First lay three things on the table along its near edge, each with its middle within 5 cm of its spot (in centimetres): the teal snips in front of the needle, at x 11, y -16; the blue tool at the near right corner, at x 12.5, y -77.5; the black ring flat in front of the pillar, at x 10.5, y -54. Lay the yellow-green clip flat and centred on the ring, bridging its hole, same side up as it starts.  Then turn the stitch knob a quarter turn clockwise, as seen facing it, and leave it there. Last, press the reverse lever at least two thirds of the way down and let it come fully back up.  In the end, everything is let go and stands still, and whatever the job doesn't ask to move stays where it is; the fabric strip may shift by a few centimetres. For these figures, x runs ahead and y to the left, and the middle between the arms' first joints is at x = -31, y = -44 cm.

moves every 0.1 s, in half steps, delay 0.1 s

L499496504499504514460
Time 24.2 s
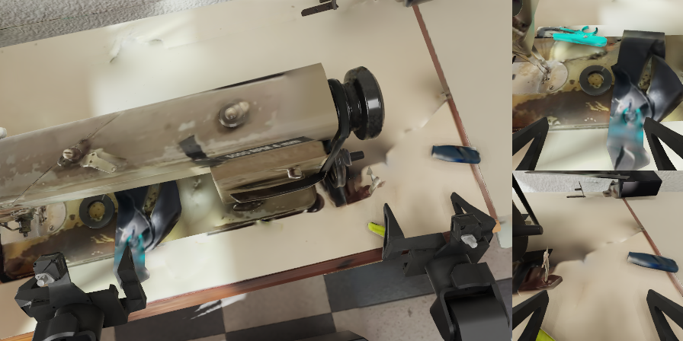C576 R562663277487539591599497515099e592657160 L444661257486562577598500518099e454658146

L501494506501508531460
L503492509499512536460
L503492509497512536468
L500492510495510538483
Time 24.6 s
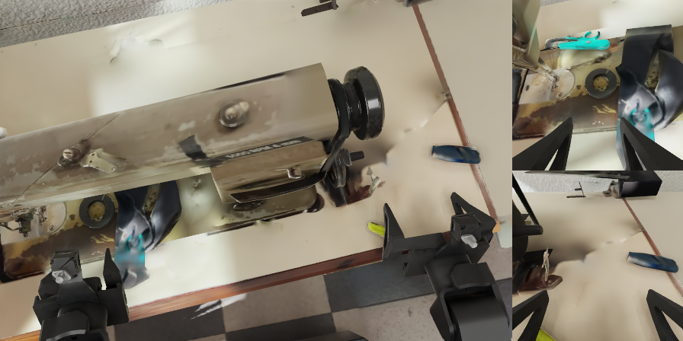C576 R562663277487539591599497515099e592657160 L442660258475559577596523513037e451657147

L502490513496510536495
L503490515494510535500
L500494512491510537500
L501494514492510535500
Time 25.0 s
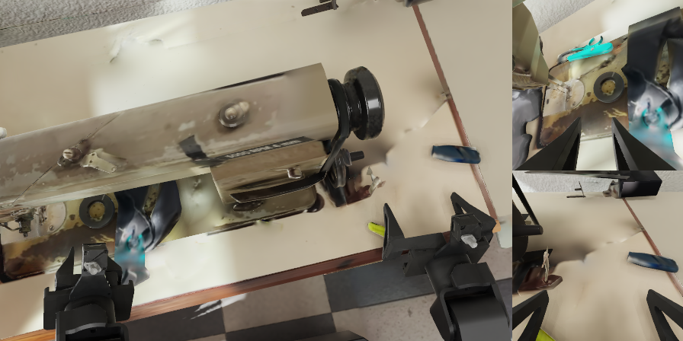C576 R562663277487539591599497515099e592657160 L442658260465555576588547506031e446655150

L499494514489508537500
L501496516488508534500
L501496516488508534500
L497498518484508534500
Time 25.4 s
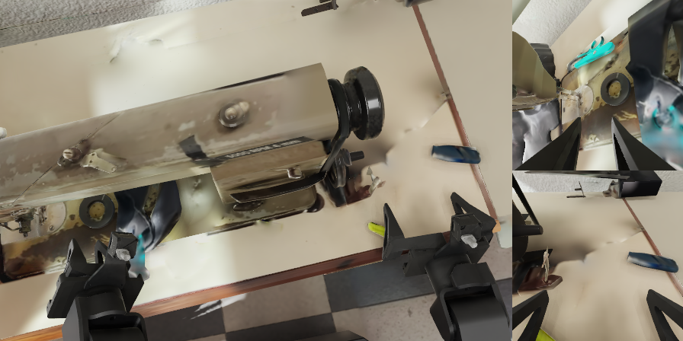C576 R562663277487539591599497515099e592657160 L442657262454551573573568498031e441654155

L498502520482508531500
L495502528480508531500
L496508532476510530500
L491514539477510526500
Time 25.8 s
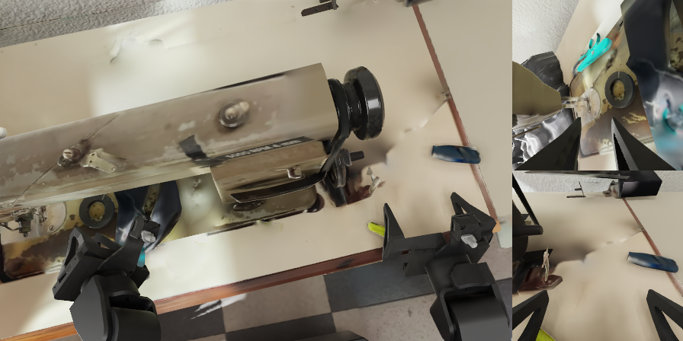C576 R562663277487539591599497515099e592657160 L441658266448552568557580482031e437651162

L489518537478510518500
L491520529481508513500
L492518523484506509500
L494516519487506506500
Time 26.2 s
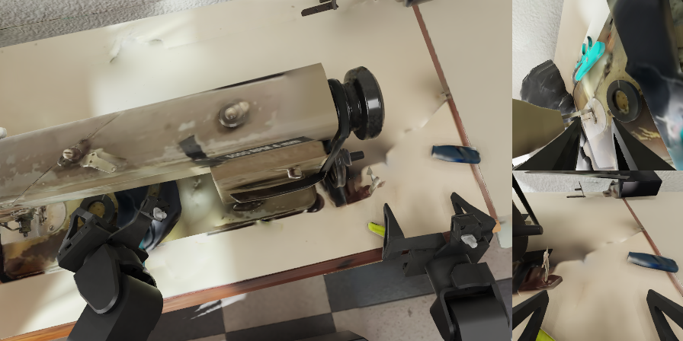C576 R562663277487539591599497515099e592657160 L440661272446555564547582468031e434648170

L495510517489504504500
L495510515491504504500
L497510516493504505500
L497510514491504504500
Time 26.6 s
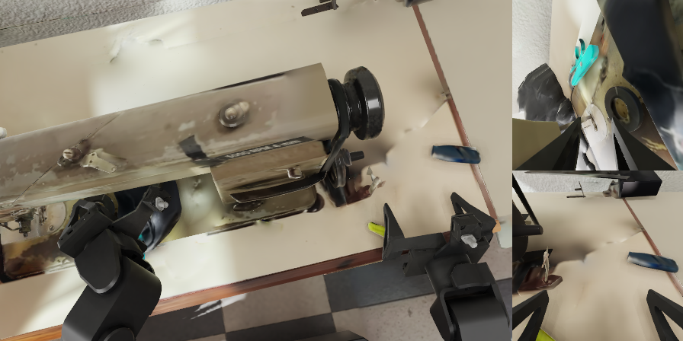C576 R562663277487539591599497515099e592657160 L439663275446558561544581463031e433646174

L497510514491504504500
L498506512496504501500
L499504506
hold
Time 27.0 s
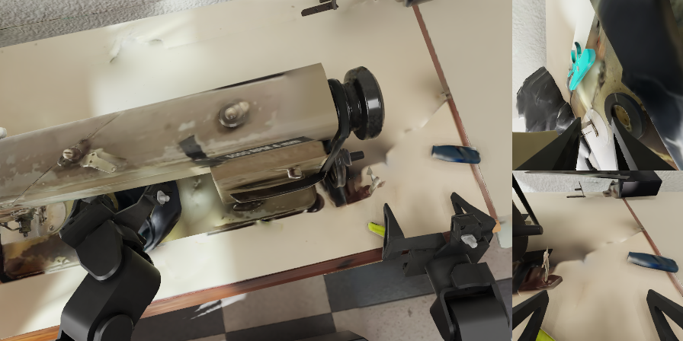C576 R562663277487539591599497515099e592657160 L439664277446559560543581459031e433645176

hold
hold
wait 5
L495506507
L492510513
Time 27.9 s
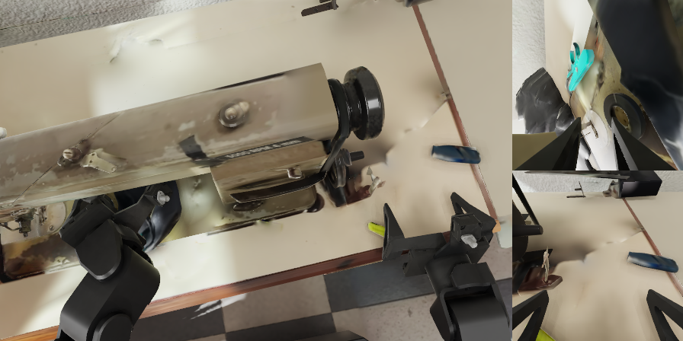C576 R562663277487539591599497515099e592657160 L439664277447559561542580458031e432644177

L487514514497500504500
L490510508
L495510503
L498512498
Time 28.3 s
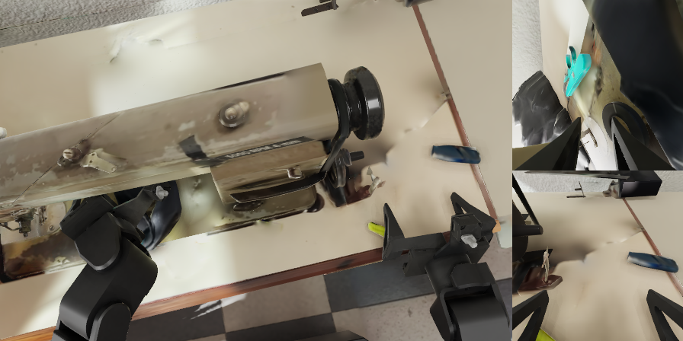C576 R562663277487539591599497515099e592657160 L438666279447560560542580457031e432644178

L499514496
L499518496
L499520496
L499518494
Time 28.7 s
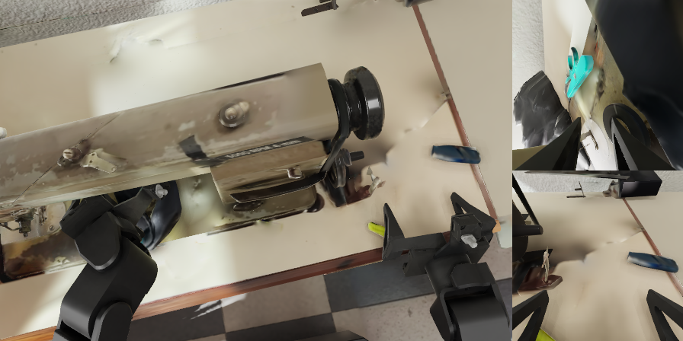C576 R562663277487539591599497515099e592657160 L437666280447558562542581459031e432644178

L501516494
L501514496
L501514496
L501514494
L501514494
L501514494
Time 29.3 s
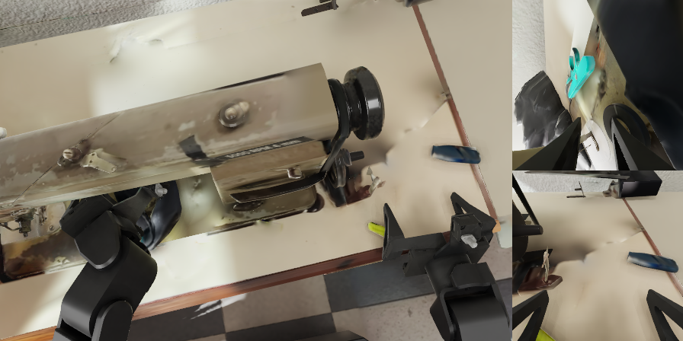C576 R562663277487539591599497515099e592657160 L437666281447558562541581459031e432644178

L501512494
L501512494
L501512494
L489514480
L479514468
L469516446
L464518430496498499500
L469512425
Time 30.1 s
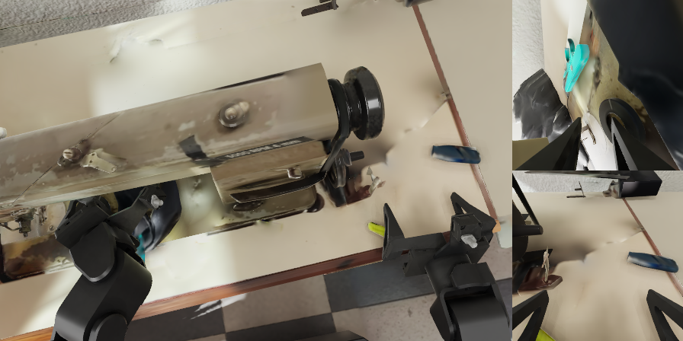C576 R562663277487539591599497515099e592657160 L434667274447558562540582459031e429644172

L477512423
L487512425
L491512427
L496494453
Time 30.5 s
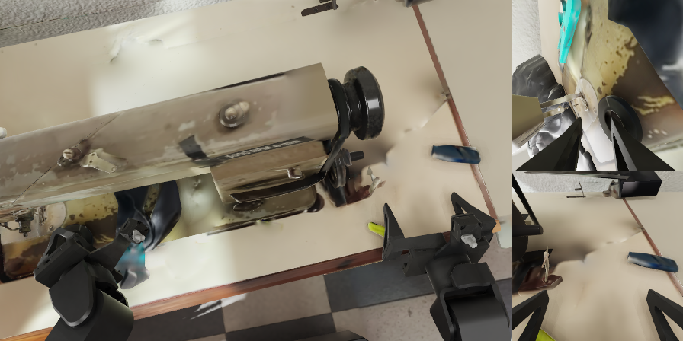C576 R562663277487539591599497515099e592657160 L430667262446557562541582460030e425645162

L499476473
L501464492
L502456498
L499456504517502487500
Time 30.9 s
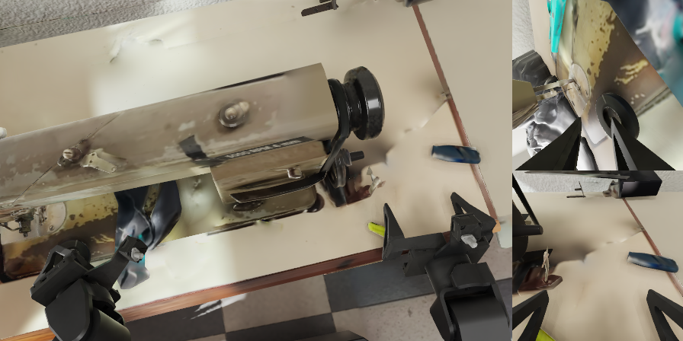C576 R562663277487539591599497515099e592657160 L431666258447561559541579455031e423644158

L497464504529502475500
L491474494528500470500
L494488487522502469500
L494482491524502470500
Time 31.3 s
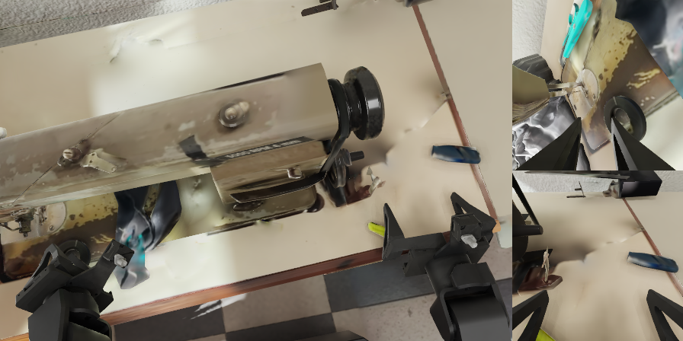C576 R562663277487539591599497515099e592657160 L431664259461560570556576467031e423645152

L493480493524502468500
L491482492520502467500
L491484492516502466500
L489484494516500468500
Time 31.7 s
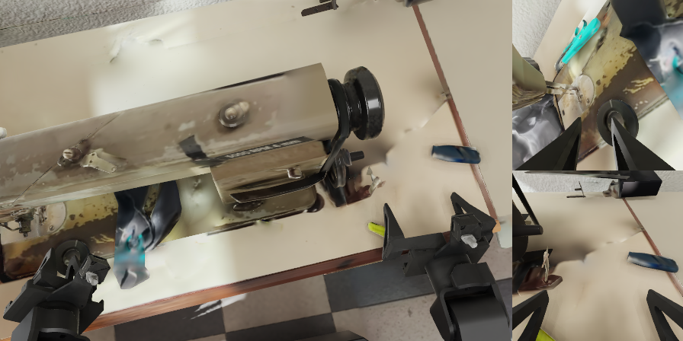C576 R562663277487539591599497515099e592657160 L432663258479558579574562474031e423645145

L487488494514500468500
L489494492508502465500
L485496493506500465500
L483496493506500467500
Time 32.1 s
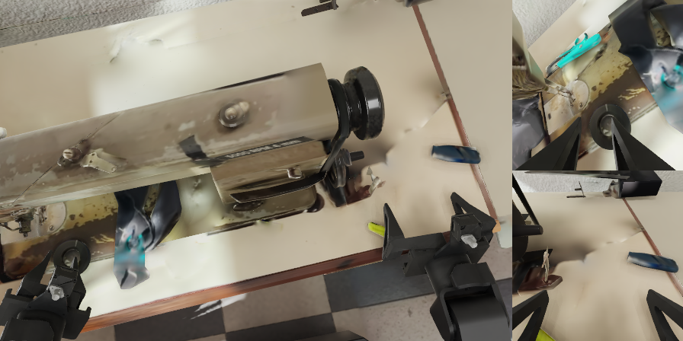C576 R562663277487539591599497515099e592657160 L432662257497556583588542476031e423645141

L485500493504502466500
L485504491500502465500
L483506493498502465500
L485506495498502469500
